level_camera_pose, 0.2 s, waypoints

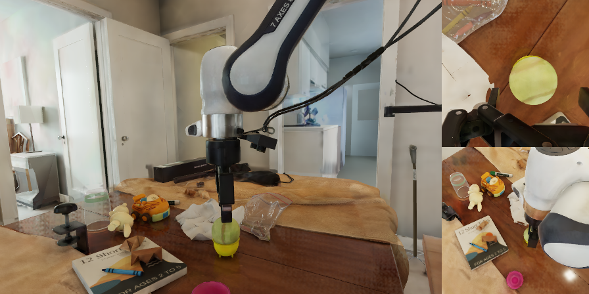R 2 205 505, 0 100 0, 7 0 -100, 90. Camera 297, 0 11 99, 100 3 0
R501551376500600500507500400090

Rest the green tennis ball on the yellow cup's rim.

R503539375500600500507500400090
